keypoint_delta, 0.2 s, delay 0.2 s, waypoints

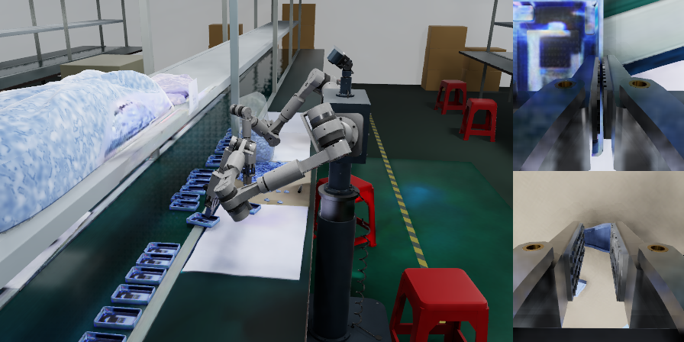R -41 786 1998, 0 100 0, -52 0 85, 17. L -187 795 1695, -31 94 15, 43 0 90, 1. Camera 831, 0 34 94, 100 0 0

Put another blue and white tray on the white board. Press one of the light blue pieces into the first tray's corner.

R501500499497501505501500497 L607503537495498498498498507
